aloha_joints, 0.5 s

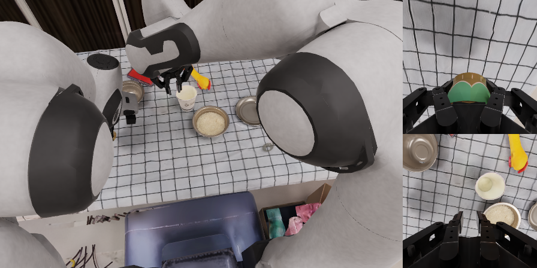R joints 20 14 4 -116 -1 130 -30, 538 -9 183, -1 0 -100, 17 -99 0, 24. L joints -60 15 51 -143 7 148 24, 458 230 77, -2 27 -96, -100 -10 0, 44. Camera -7 -3 819, 49 -9 -87, -17 -98 0
[-1.039, 0.266, 0.887, -2.494, 0.117, 2.589, 0.420, 0.52, 0.356, 0.240, 0.065, -2.026, -0.018, 2.264, -0.526, 0.28]

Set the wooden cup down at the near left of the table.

[-1.031, 0.492, 0.835, -2.456, 0.291, 2.605, 0.210, 0.05, 0.356, 0.240, 0.065, -2.026, -0.017, 2.264, -0.526, 0.28]
